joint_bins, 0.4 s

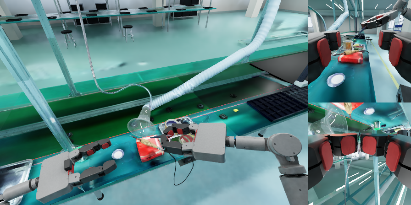R joints 118 -95 84 91 56 -77 -47, 583 -31 205, 34 87 -34, -92 39 8, 1. L joints -83 -52 125 -60 18 -74 -35, 515 210 170, 40 -91 7, -91 -40 -2, 106. Torso joints 592. Base. Camera 134 -1 789, 77 0 -63, 0 -100 -1

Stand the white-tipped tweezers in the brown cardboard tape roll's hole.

154 131 95 158 51 104 230 0 223 53 75 116 91 130 227 255 128 128 128 128
